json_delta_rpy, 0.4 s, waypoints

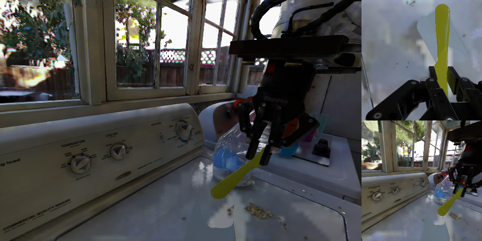R 496 391 180, 0 26 -97, 100 8 2, 23. Camera 347 679 313, 78 -57 -26, -57 -82 7

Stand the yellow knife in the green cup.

{"arm": {"position": {"x": -47.4, "y": -183.0, "z": 57.4}, "rotation": {"roll": -15.1, "pitch": -2.1, "yaw": 10.0}, "grip": 0.00}}
